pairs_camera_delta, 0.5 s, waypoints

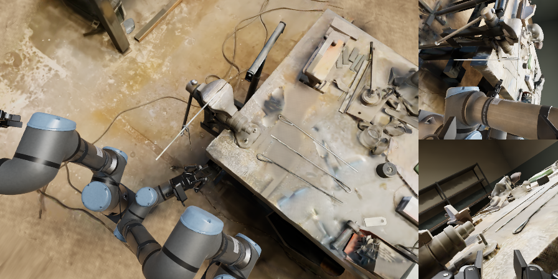R -8 138 1233, 89 -43 13, 38 88 29, 37. L -658 -62 971, 87 13 48, 50 -17 -85, 88. Camera 1311, 0 -26 -96

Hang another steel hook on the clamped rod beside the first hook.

R: position x=+105 y=-19 z=+0 rotation rx=+21.0 ry=-11.1 rz=+20.1 grip=-1 | L: position x=+0 y=+0 z=+0 rotation rx=+0.0 ry=+0.1 rz=+0.0
